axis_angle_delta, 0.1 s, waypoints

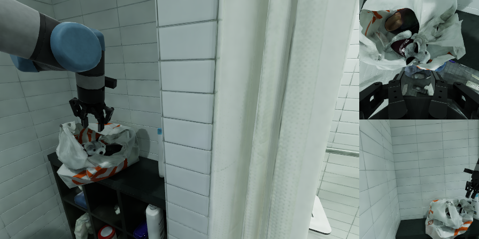R 510 0 275, 20 30 -93, 14 -95 -27, 44. Camera 34 -406 472, 93 19 -32, 20 -98 -2

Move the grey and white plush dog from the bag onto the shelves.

position: 1.5 0.0 -0.9; rotation: 0.31 -0.26 0.91 4.6; gripper: 4.0
